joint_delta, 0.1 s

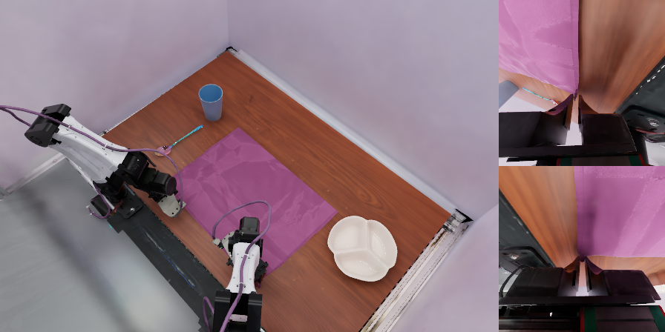R joints 40 71 33 -53 0 -48, 124 -234 18, -1 -1 -100, 100 -4 -1, 8. L joints -63 61 26 -44 -20 32, 132 212 25, 38 0 -93, -92 3 -38, 9. Camera -99 -430 1192, 36 36 -86, 71 -71 0

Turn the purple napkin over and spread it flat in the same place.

R506480516478517506492 L508486517476494510491
